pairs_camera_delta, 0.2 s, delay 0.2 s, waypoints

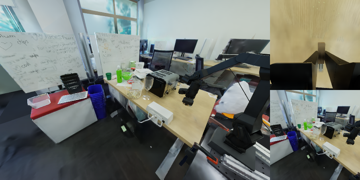R 408 109 638, -3 84 55, 65 -40 65, 9. Camera 476, 2 -85 -53

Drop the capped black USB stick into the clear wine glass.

position x=-65 y=-89 z=-18 rotation rx=+9.3 ry=-3.7 rz=+3.3 grip=-6
